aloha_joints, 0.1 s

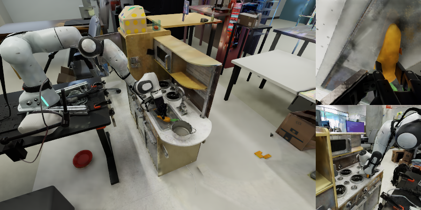R joints 8 85 -26 -67 -10 157 69, 723 -192 -19, 16 -47 -87, 81 56 -15, 27. Camera 389 -976 786, 26 73 -63, 94 -34 -1
[0.145, 1.480, -0.457, -1.165, -0.166, 2.746, 1.206, 0.31]

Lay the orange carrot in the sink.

[0.081, 1.586, -0.460, -1.007, -0.145, 2.716, 1.234, 0.00]
